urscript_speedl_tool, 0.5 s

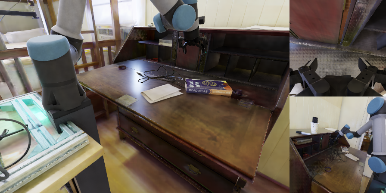R 273 155 815, 35 84 41, 82 -6 -57, 85. Camera 285, 0 47 88, 100 0 0

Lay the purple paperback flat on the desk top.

speedl(in_tool([-0.131, 0.132, -0.027, 0.24, -0.70, -0.49]), a=5)
rq_move(0)
